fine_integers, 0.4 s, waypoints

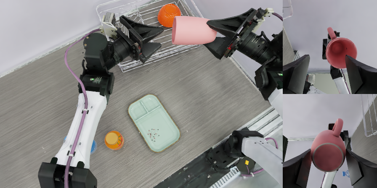R 333 -335 312, 95 30 -2, -2 1 -100, 64. L 413 -214 281, 15 -99 0, 1 0 100, 70. Camera 142 8 758, 28 -18 -94, -53 -85 0
33346,-33458,31207,-13453,9970,-9619,6404,41328,-21376,28118,15708,1294,1143,7001

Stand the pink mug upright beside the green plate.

33409,-33453,31333,-13513,9999,-9684,2300,38755,-25711,27918,15906,1454,1006,6962
